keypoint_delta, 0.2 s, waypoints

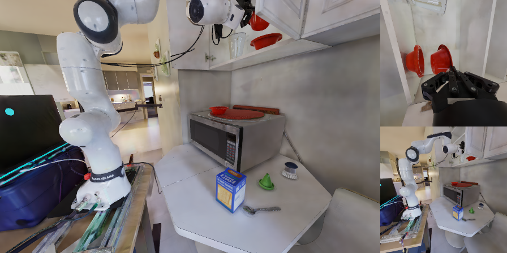R 319 -369 707, 84 -24 49, -20 -97 -13, 5. Camera 490, -1 27 96, 100 4 0

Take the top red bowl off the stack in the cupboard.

R449511472497497504499505505
